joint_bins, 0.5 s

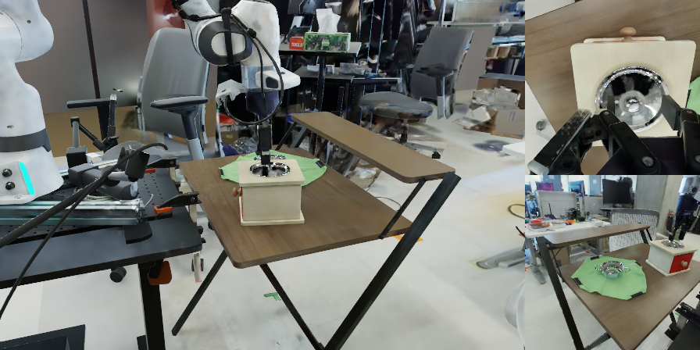R joints -32 19 18 -130 -11 151 9, 532 -128 145, 5 0 -100, 26 96 1, 57. Camera 213 -1038 486, 30 88 -37, 95 -32 0

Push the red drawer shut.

136 159 124 182 126 98 128 161
